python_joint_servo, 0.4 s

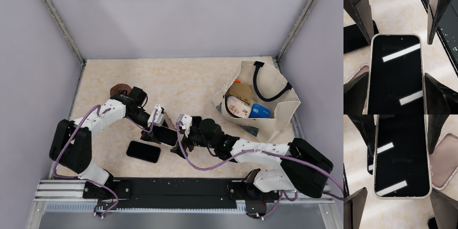R joints 52 74 27 25 -18 -2, 181 11 121, 28 89 -37, 93 -34 -10, 86. L joints -25 90 60 -50 62 79, 206 67 133, -31 -83 -46, -94 35 2, 75. Camera -163 -5 955, 49 4 -87, 1 -100 -4
right.servo_j([0.916, 1.288, 0.471, 0.434, -0.313, -0.037])
right.gripper.move(0.086)
left.servo_j([-0.434, 1.579, 1.045, -0.875, 1.078, 1.377])
left.gripper.move(0.075)

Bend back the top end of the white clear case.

right.servo_j([0.916, 1.247, 0.507, 0.515, -0.313, -0.049])
left.servo_j([-0.434, 1.573, 1.041, -0.876, 1.069, 1.368])
left.gripper.move(0.060)
